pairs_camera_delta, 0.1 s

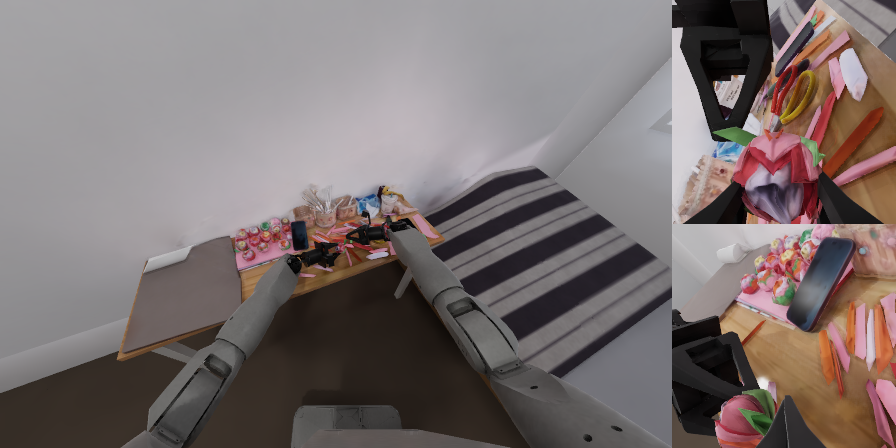R 54 54 865, -95 13 29, 26 -21 94, 0. L 9 105 855, 85 -23 48, 16 97 19, 36. Base. Camera 797, 1 -69 -73

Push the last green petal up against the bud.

R: position x=-2 y=+0 z=-2 | L: position x=+0 y=+0 z=+0 rotation rx=+0.0 ry=+0.0 rz=+0.1 grip=-1
